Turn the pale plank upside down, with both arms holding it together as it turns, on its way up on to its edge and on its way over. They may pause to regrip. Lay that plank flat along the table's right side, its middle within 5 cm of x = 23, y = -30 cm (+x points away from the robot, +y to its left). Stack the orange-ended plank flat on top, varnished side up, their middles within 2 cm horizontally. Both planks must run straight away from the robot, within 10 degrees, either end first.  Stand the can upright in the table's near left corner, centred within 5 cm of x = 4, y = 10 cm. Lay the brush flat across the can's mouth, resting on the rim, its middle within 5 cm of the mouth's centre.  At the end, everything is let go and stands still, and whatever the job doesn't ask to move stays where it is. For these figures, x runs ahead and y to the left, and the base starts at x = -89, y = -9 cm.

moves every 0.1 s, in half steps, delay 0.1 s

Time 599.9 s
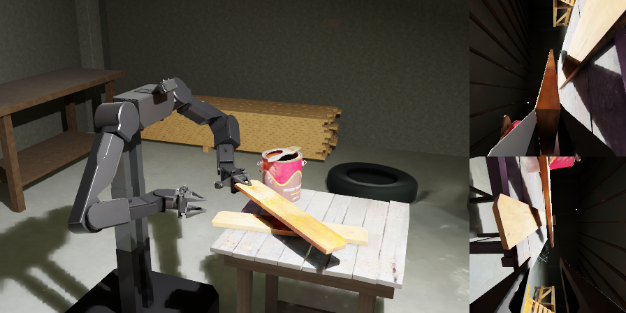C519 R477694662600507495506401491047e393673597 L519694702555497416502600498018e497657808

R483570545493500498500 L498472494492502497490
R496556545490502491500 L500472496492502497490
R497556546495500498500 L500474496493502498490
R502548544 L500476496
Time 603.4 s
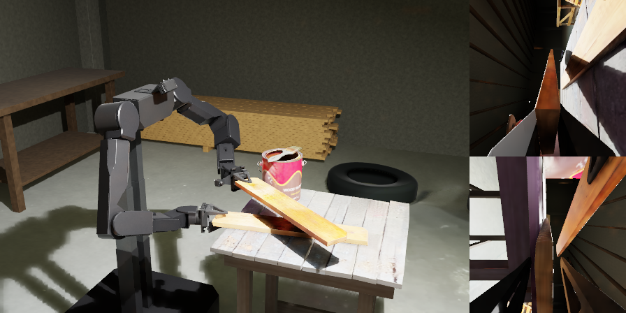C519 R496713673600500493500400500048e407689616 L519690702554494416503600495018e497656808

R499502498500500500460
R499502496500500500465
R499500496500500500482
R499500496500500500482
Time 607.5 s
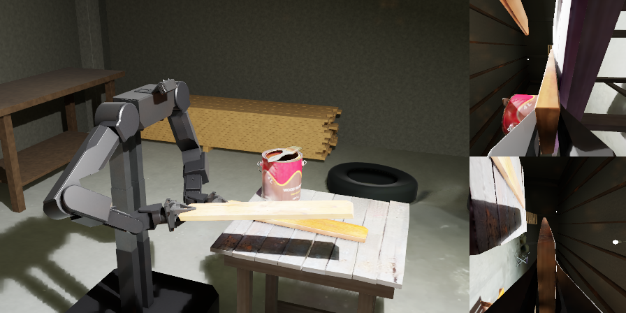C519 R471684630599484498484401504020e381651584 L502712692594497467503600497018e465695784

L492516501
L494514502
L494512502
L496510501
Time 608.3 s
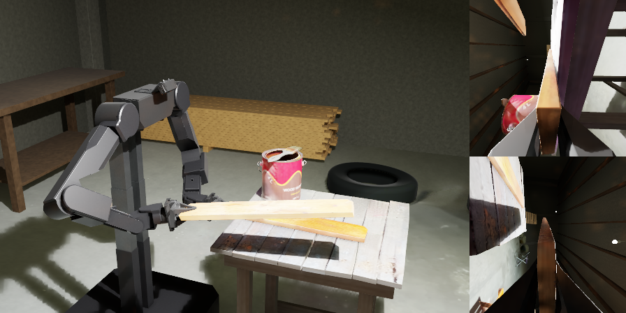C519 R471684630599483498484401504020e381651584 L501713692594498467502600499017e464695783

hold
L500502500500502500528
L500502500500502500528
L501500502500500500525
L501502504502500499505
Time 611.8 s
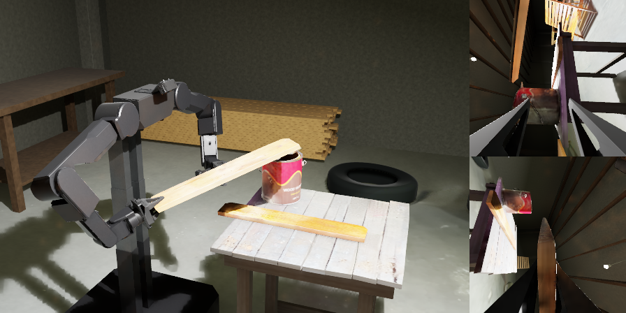C519 R442675635577469556471405488020e379634578 L492704753535497406498600496063e477644832

R482516498500480504490e506500500 L522498562509524494506
R481514497500476506490e510500498 L513490560504534499506
R477514501500472504490 L511486556504538494500
R477512501500472504490 L508488548506536493500
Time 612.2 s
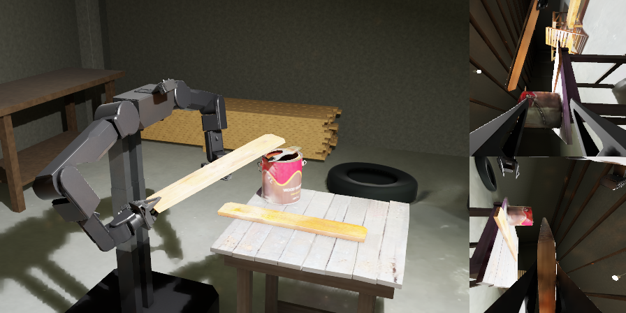C519 R439676636565470570474405483020e382633577 L493702764513498401498600498068e481638832

R480514499500474504490 L499484526503536497500e502480506
R478516500500472506490 L499480513501536497500e498480507
R481520501498472507490 L501474508499532496500
R485528506495474509490e504506500 L490476506501536497500
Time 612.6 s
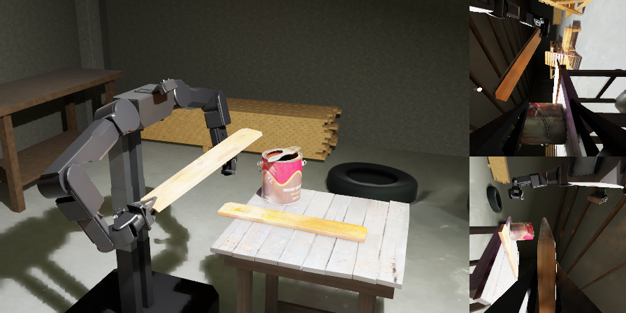C519 R435676636548471583479405479020e386631576 L491699770485500401498600500068e483634833

R493538505492478512490e501512502 L497472503499534496500
R499542503492480512490 L498468501496534495500
R505548502490482513490 L495470498497534497500
R513546506489484511490 L498470494495528498500
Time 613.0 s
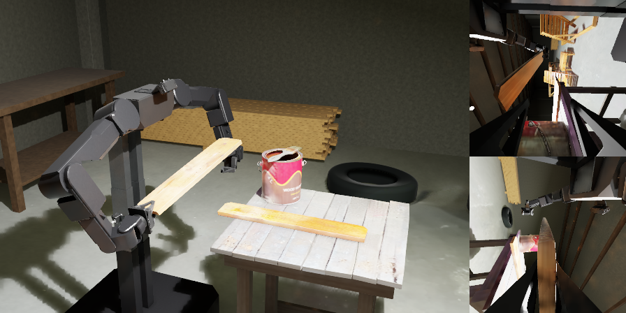C519 R433681637533481592488402484020e387630576 L487696772459501409498600502068e484631833

R512542508493488509490 L502472493495522498500
R505528507498494505490 L503482492497512497500
R504526509498496507490 L507486491496502495500
R504528511497494508490 L504490494
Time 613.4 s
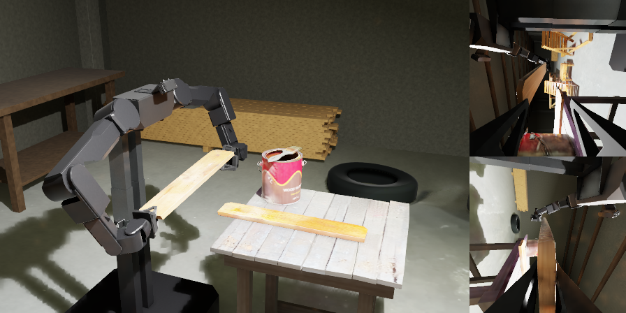C519 R434685636526488596492401489020e389631576 L486693773448500414498600501068e485630832

R506530509497492508490 L502490495
R506528509498494507490 L502492495
R506528510498494507490 L502492495
R504530509498494507490 L504492494
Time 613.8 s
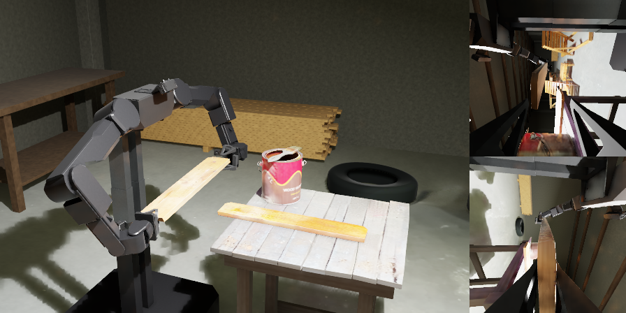C519 R435688637522493597495400494020e390632576 L487693773448500414499600501068e485629832

R504524509500496506490 L502494495
R502518510502498506490
R501514508
R499514509
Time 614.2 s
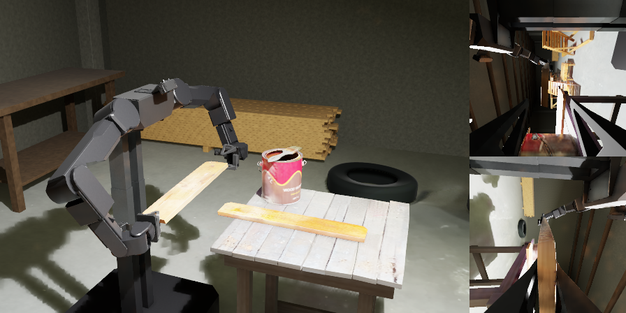C519 R435690637520495598496400496020e391632576 L487692772448500414499600500068e485629832

R499514509
R499514509
R499512509
R498508505
R496504501
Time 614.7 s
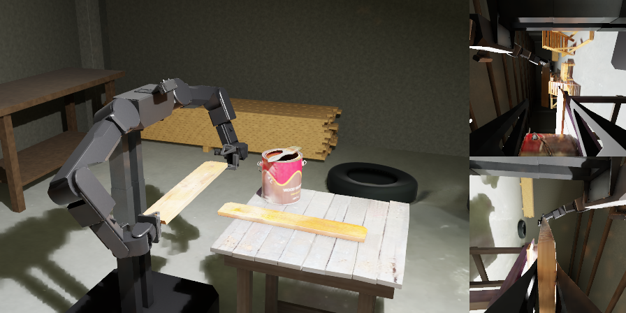C519 R436691638519494598496400495020e392634576 L487692772448500415499600500068e485629832

R498504501
hold
hold
hold
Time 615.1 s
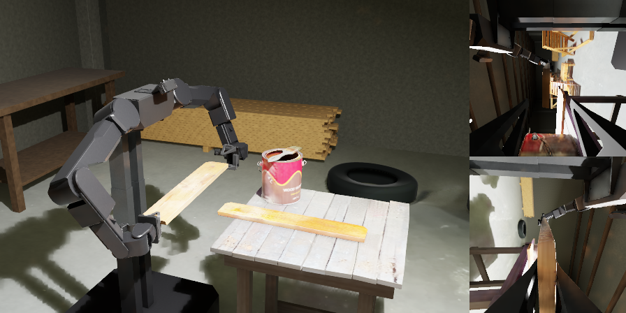C519 R436692638519494598497400494020e392634576 L487692772448500415499600500068e485629832

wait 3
L494500472501500502496
L488500447
L489496455
L488498458
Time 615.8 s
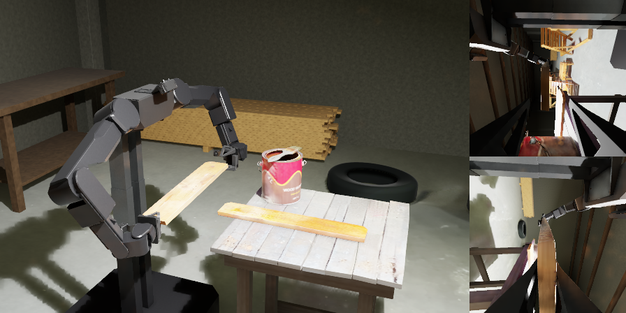C519 R436692638519494598497400494020e392634576 L486692767449501414500600502064e485629832

L488502453
L487498456
L485498463496502501495
L486500469498502501495
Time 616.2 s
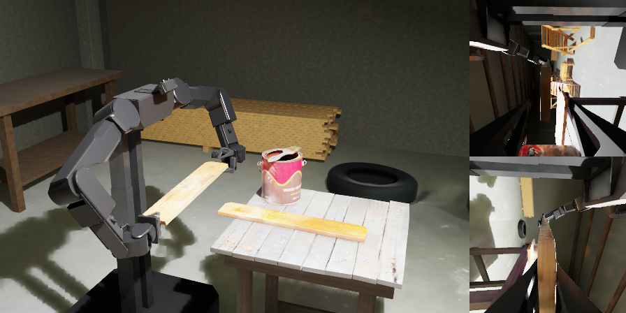C519 R436692638519494598497400494020e392634576 L484692760449501414500600501063e486630831

L488498470
L491500478
L493500481
L491502482
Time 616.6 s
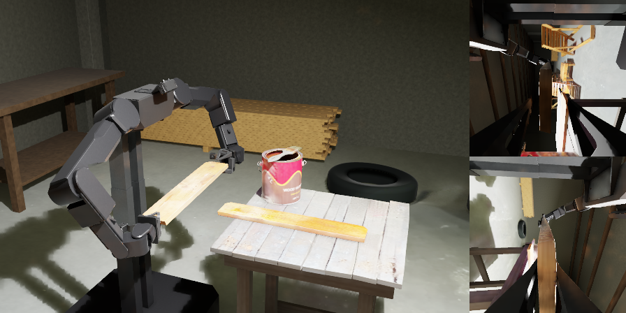C519 R436692638519494598497400494020e392634576 L482692756448501414500600501060e486631831

L490500480
L489500478
L490502480
L492502486
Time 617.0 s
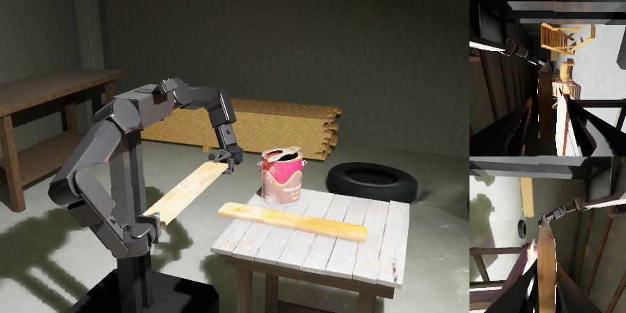C519 R436692638519494598497400494020e392634576 L481692754448501414500600501060e486631831

L494502491
L496502495
L498502494
L498502494499500503460
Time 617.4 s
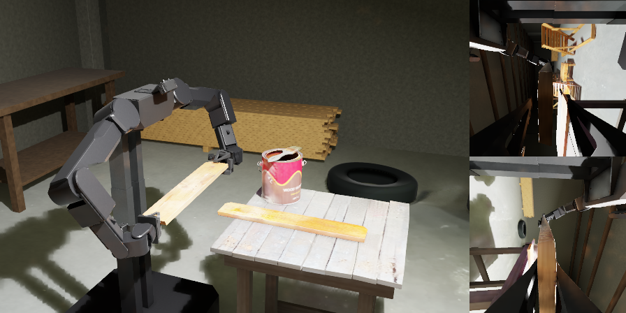C519 R436692638519494598497400494020e392634576 L480692753448501414500600501060e486632831

L498502494498500501460
L497502497498500501460
L498502501501500502475
L498502501501500502482
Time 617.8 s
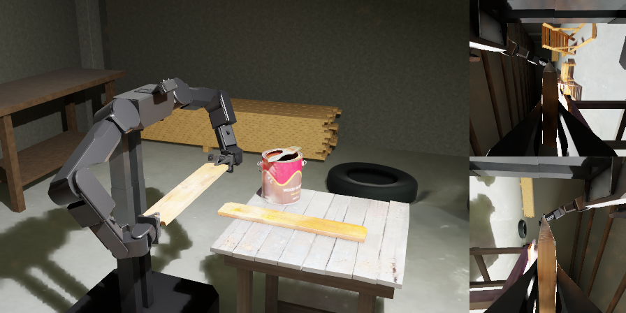C519 R436692638520494598498400494020e392634576 L480692752448500415500600500019e487632830

L500502500500500500482
L498502501500500500482
R498498501504500516490 L500502500506500515490
R500498500508498531490 L500502500512500532490
R498496501508498538490 L497498499514500535490
R499490498508498536490 L497492497511502534490
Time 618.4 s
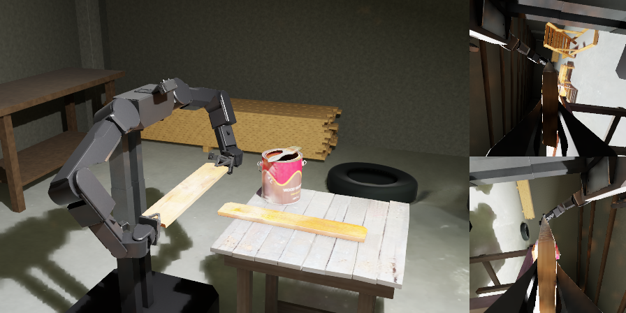C519 R436693638521492598514401489020e393634576 L481693753448498414485599506019e487632830

R499486498508498536490 L497488497511502534490
R499490498508496536490 L494490496512502536490
R499490496508496536490 L496488495512502536490
R499490496509498535490 L496490495511500534490
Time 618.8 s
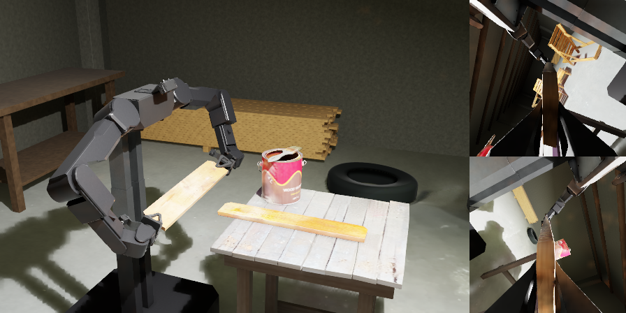C519 R436693638522491597540410483019e392631576 L481693753450493414459590516019e487631830

R499490496511498534490 L494488496511500534490
R499492496512500536490 L496488495512502536490
R499492498512500536490 L499488496512502536490
R499490496511498534490 L498488494509502535490
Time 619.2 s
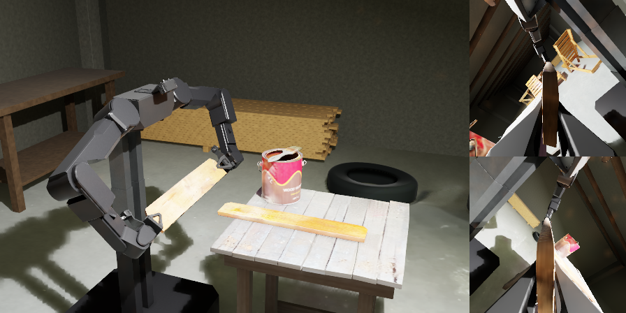C519 R436693639524488596562426475019e393629575 L481693753452489413437574525019e488630830

R499492496511498534490 L494488496509500535490
R498492494512498536490 L495488493512500536490
R498492494512498536490 L495486493512502536490
R498494494511498534490 L497486493509502535490
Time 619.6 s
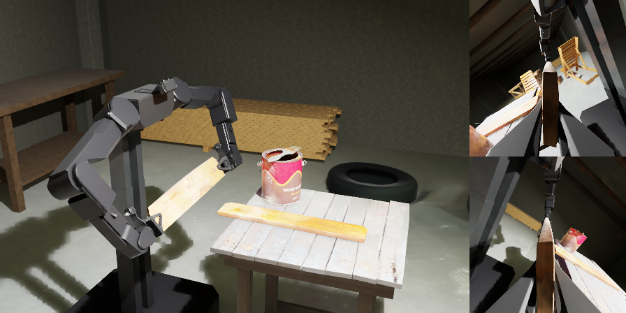C519 R436692639528485595580448469019e393628575 L481693753456486411420551531019e488629830

R498494494511498534490 L498488494509502535490
R498494494512500536490 L495490493510500537490
R500494494512500536490e489494500 L497492493512500536490
R500496494511500534490e489496500 L499492492511502534490
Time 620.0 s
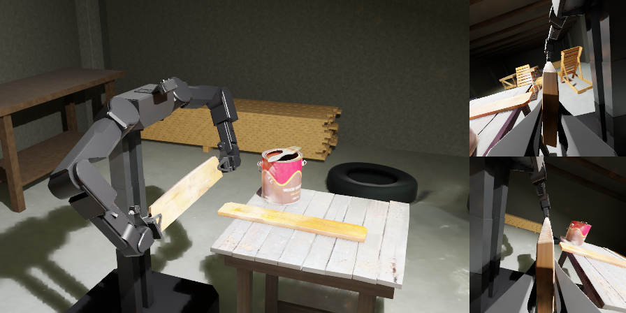C519 R436692639532483593590475465019e394627575 L480693753461484409410524535019e489628829

R500496494513500534490 L502490493511502534490
R500498494514500535490 L500494494512500536490
R502500493512498536490 L502494493509500535490
R504500494511498534490 L504496494511500534490
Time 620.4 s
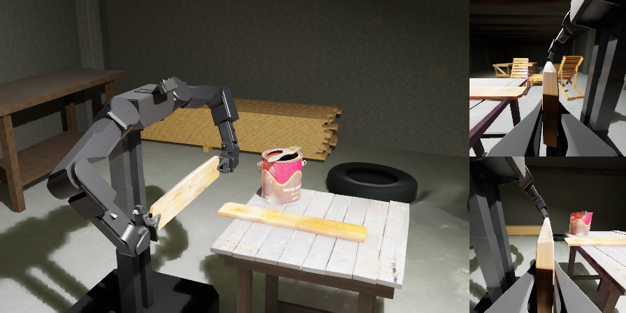C519 R435691639537483591593504463019e393627575 L480692753465484408407496536019e490628829

R506500493511498534490 L506498493511500534490e499508498
R506502493512498536490 L504498494512500536490e497510499
R506504493511498534490 L504502494511500534490
R504504494514498535490 L500502496512500536490
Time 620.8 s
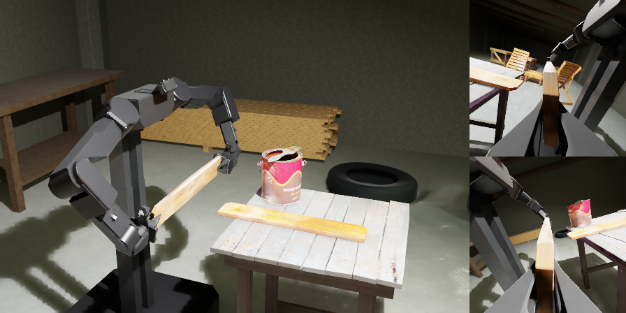C519 R436691638541484590588531465019e394627575 L480692753469485406412468535019e490628829

R504504494514498535490 L500502496512500536490
R505502496512498536490e501506502 L501502497512500536490
R505502496512498536490e500506500 L505500496512500536490
R504502494513500534490 L506498493513500534490
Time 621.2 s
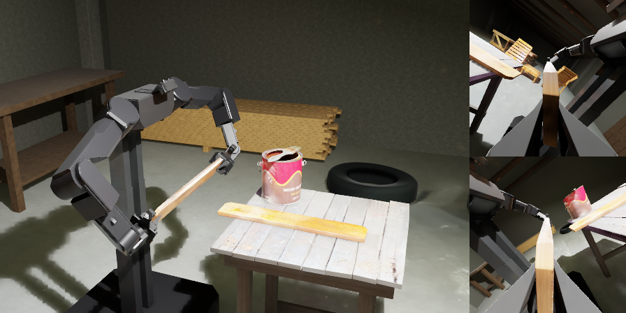C519 R436691638545486588576558470019e396627575 L480692753474486405424442529019e491629828

R502504495514500535490 L504500494514500535490
R501506497514498535490 L503502497512502536490
R504504494513498534490 L502502495511502534490
R504502494511498534490 L502500493512502536490
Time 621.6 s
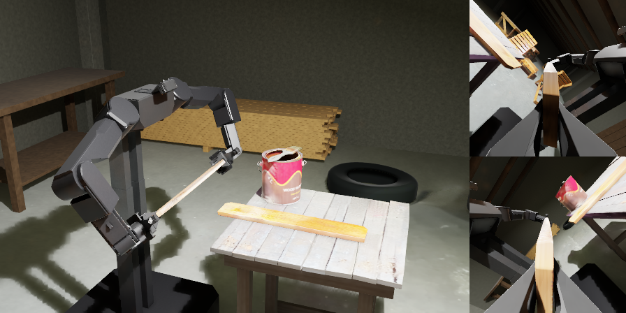C519 R436692638549489586558578477019e397628575 L480692753477490403442421522019e492629827

R504502494514498535490 L499500496512502536490
R504502494514496535490e511502500 L499500496512502536490
R504502494514496535490e511502500 L499500496512502536490e513500489
R496502495513498534490 L497498493512504536490e513498489
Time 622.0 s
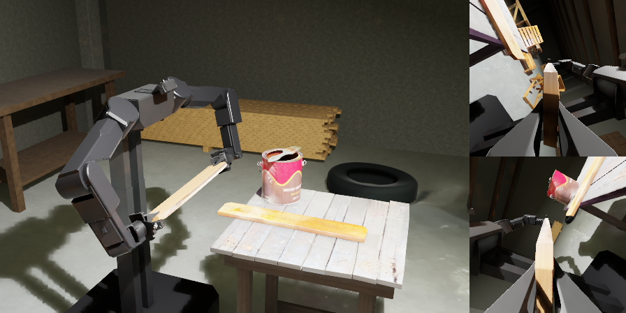C519 R437691638552494585534593486019e400628575 L481692753480494402465407513019e496629824

R492502497514498535490 L490502497512504536490
R493498498514496535490 L489498500513504538490
R491496499507496519490 L494492496506502521490
R483492500 L484490498
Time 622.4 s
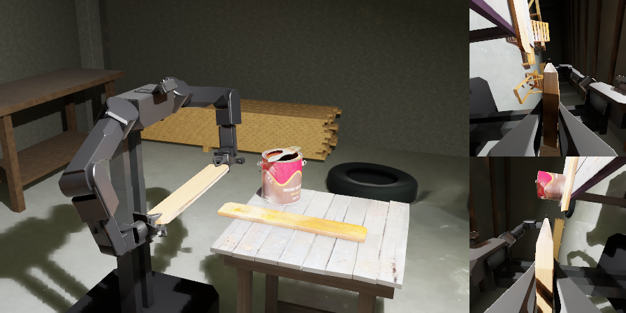C519 R439693638553499585510599495019e403629575 L483693752482499402489401503019e498629821

R485492500 L488488496
R489492498 L491490495
R489492498 L491490495
R489492498 L491492495
R489492498 L490492495
R489492498 L491492495
R489492498504500500490 L491492495498502501540
R489492498510500503490 L491492495498502501540
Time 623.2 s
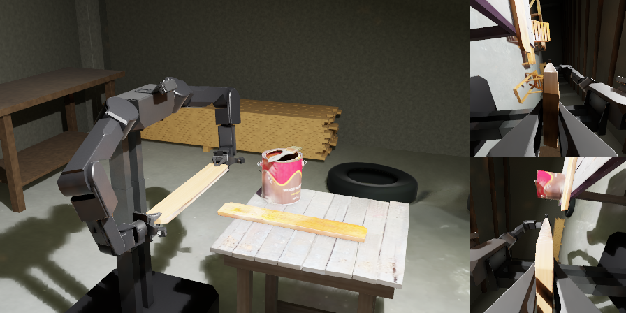C519 R438693638552499585509599495019e402629575 L482693753482499402490401503021e498629822

R489494498513500506490 L492490497496502501540
R494492496513500506490 L501498502500500500525e481502518
R500490494512502504490 L503504503502500499511e478502521
R499490496511502502490 L501502508
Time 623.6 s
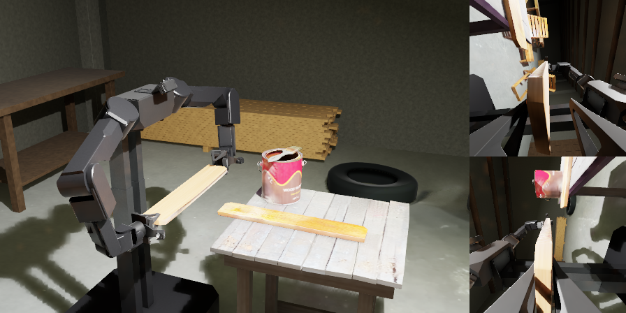C519 R437693638552498585503600501019e401630575 L481691751479497402490401505067e497629823

R496484495510504498490 L499504537499488498500
R496478491509508496490 L509502561496476495500
R497476488507508495490e461496498 L512516575502474495500
R495468487510512492490e448496499 L519520576503476492500e451500539
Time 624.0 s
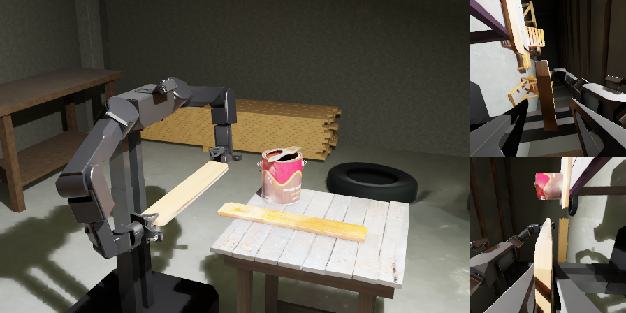C519 R436693637554496584501600505019e400631575 L480689757489492401490401509069e492629827

R491452488515518488490 L520514574501476491500e453504534
R493440492520520486490 L513516560504480494500
R496430500522518480490 L518514540508488493500
R494434502521518481490 L515508518504494494500
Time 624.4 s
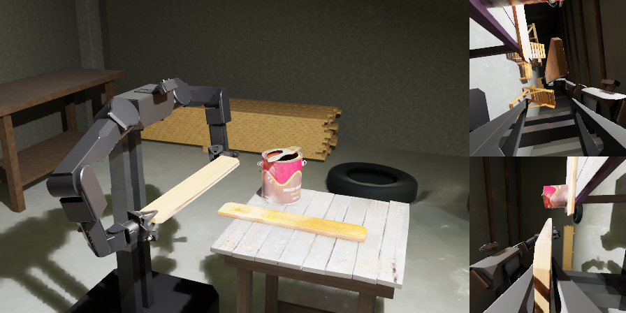C519 R436687635564486576506599513020e393632576 L482690768504490401487401509069e485630832

R497444499518522485490 L510510509505496496500
R510452492515530488490 L507514495506494498500
R519458493513532489490 L508514482506490498500
R528466494506536489490 L504512462501484502500
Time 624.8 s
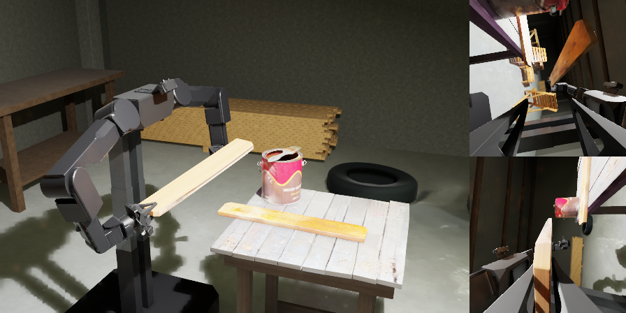C519 R436681636575476562515597519020e388633577 L484692768509492401485401506069e484631832

R532470494505538490490 L502508444498478505500
R534472493505536492490 L500510427497476508494
R533470496506534489490 L498508419495474508494
R524470506506520489490 L498502439494482507500
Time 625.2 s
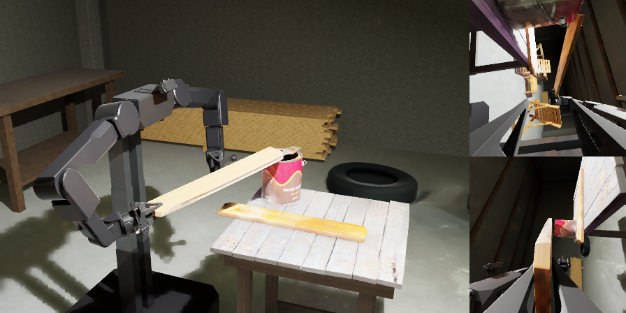C519 R442681633589477539520597512020e382635578 L486696758528495404487401502065e483634832

R523472510509520490490 L495502438494482507500
R529474504507526491490 L505512436500474506500
R526474501509524490490 L496506439497482508500
R527472509506520489490 L495504433495480508494
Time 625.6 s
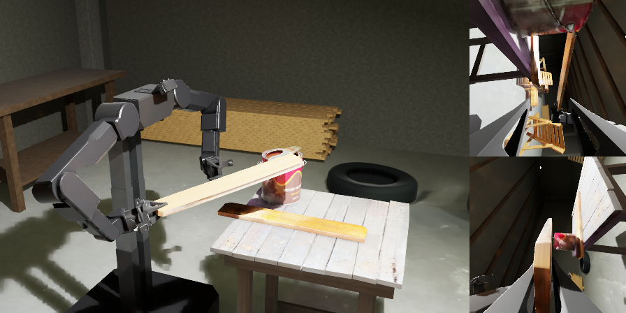C519 R446681633595476521523597508020e380639579 L487698747544495410490401501063e483642830

R528474511505524492490 L506514433498472507494e478560487
R527476502509522490490 L499508438495480508500e478556487
R533474507506518489490 L499506436494478511500
R542478509503524492490 L510514438501472508500
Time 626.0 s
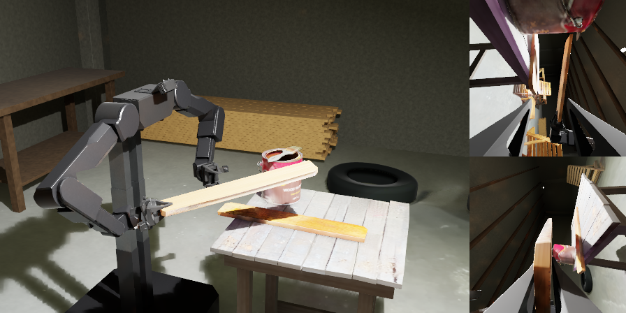C519 R451681633597476505524597503020e379644581 L487700735559495419493400501057e481653825

R537480503508522493490 L501510442497480508500
R546480503508518493490e503540518 L497510437494482511494
R560486506503520497490e508548520 L505522440502476510494
R555488502507520495490 L501518442499480509500
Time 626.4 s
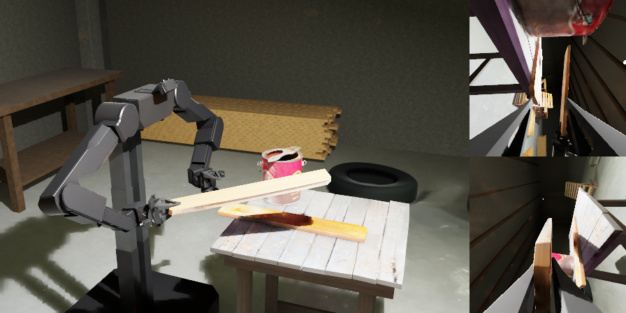C519 R459682634597478490522598499020e380651584 L489702725572497431495400499053e480664819

R558484505506514493490 L491518437495490508500
R572484504502514495490 L493532445501492508500
R585486497504520494490 L495542442503492507500e462562457
R586482501503516492490 L494552440504494505500e458562454
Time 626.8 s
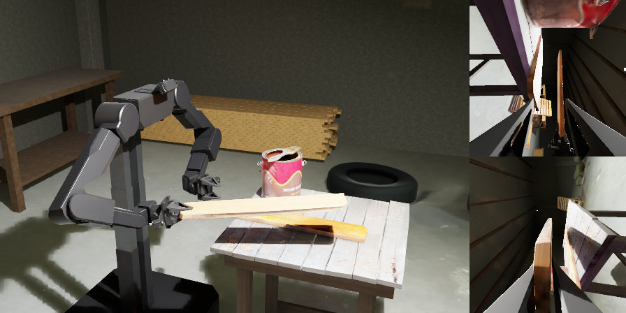C519 R469686635596485476515599498020e384660589 L487704712577497437498400503051e477675809

R585490497500516496490 L491558445506496504500
R585496492499518498490 L491562443508498503500
R563488490500512494490 L497550465506498504500
R565486490500512494490 L504536488506500504500
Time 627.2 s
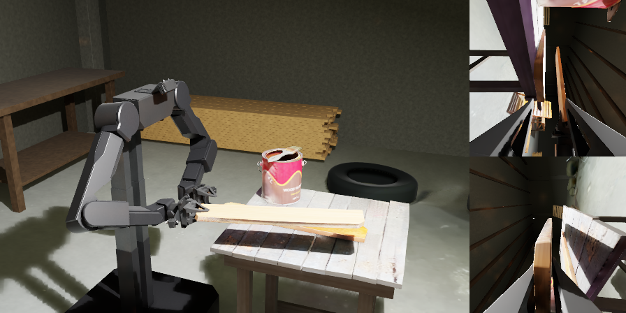C519 R482690637593490466510600499020e393670594 L484710699579497438499400504051e473685799

R575490490499514496490 L509528507508500503500
R591496490499518498490e555546541 L511524511508498503500
R569484490500512494490e536534531 L511524511508498503500
R564488488502514495490 L510524509508500503500
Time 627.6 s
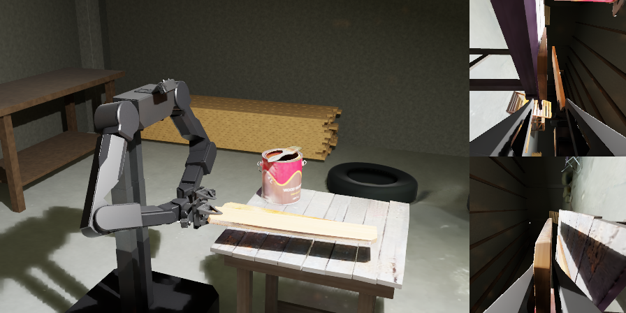C519 R493693638591495459505600498020e400676599 L484711698579497438499400504051e472686796

R571498485499518503490 L510524509508500503500
R571496485500518500490 L507520512506498504500
R549490489502508499490 L501514508
R530490484503504503490e503512514 L501508504
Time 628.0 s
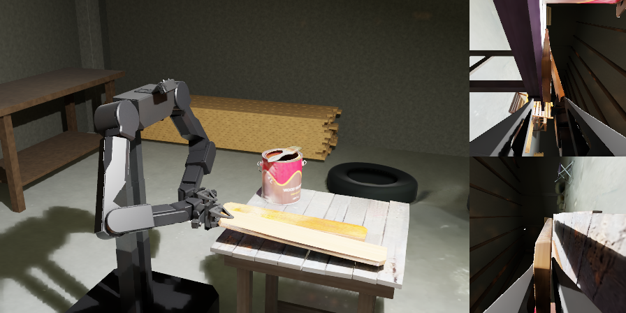C519 R503697638587502451497600499020e407681605 L485713699579499438500400502051e472686797

R520500479503504507490e491512514 L503504501
R511504485507506508490
R503506492506502504490
R503496492
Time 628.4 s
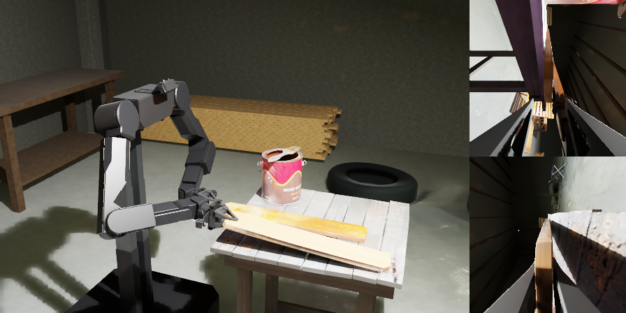C519 R506699637586510450490599502019e407683607 L485713699579499439500400501051e471686797

R505494491501502502514
R507492491503502507500
R510490492506502509522e487514516
R513476489504502505512e483518522
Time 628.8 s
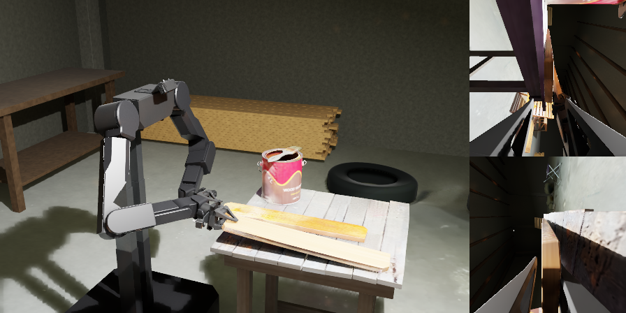C519 R506700637586516451483599504032e406683607 L485714699579500439500400501051e471686798

R509482490509504507521
R507496497510502513516
R509500490507502517518e496518523
R515498490509502518511e499524535
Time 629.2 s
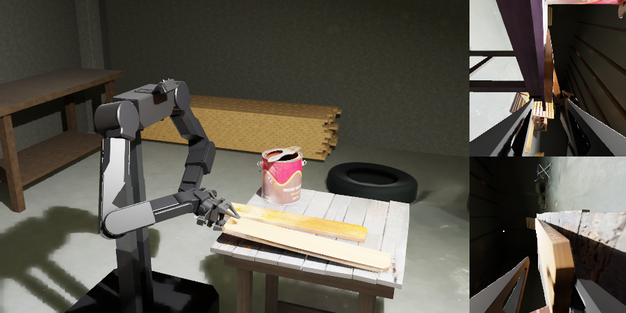C519 R506701636583529452471595507057e405686611 L485714699579500439500400501051e471686798

R513502490517506521510
R509518494515504528505
R503518492516506524505
R503516497515506522500
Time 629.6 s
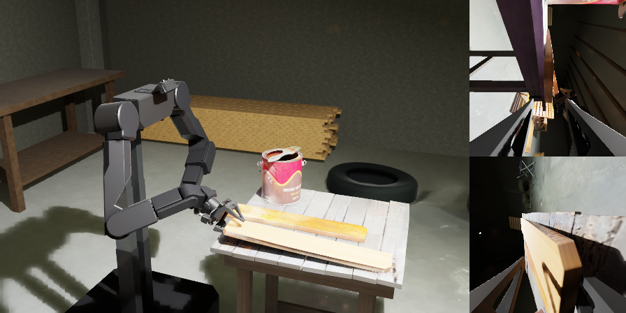C519 R508704636575548455452587514069e404692621 L485714699579500439500400501051e471686798

R485512500510506515500e495530571
R472504506509506507500e479526562
R453502516503502503500
R448496514
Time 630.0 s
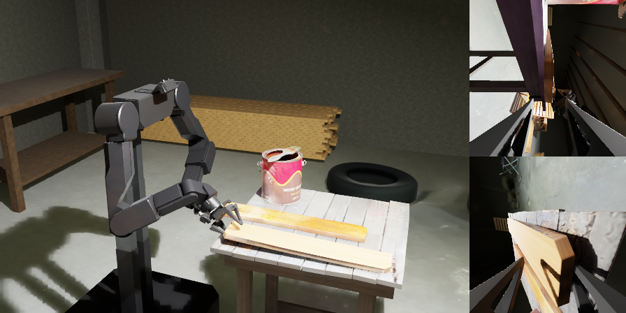C519 R503707638568560457443579520071e402699635 L485714699579500439500400501051e471686798

R441482514e445516552
R436474517e445516567
R456482519507506497500
R462480496502498495500
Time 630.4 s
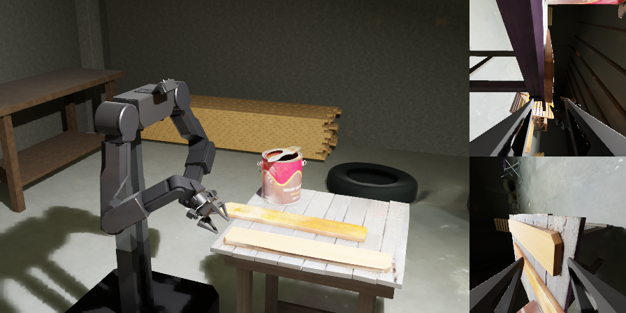C519 R492704641568559457443580520071e392701642 L485714699579500439500400501051e471686798

R457476461497496493500
R459488460e451494502
R466496445493498498500e452492499
R477494447503498492500
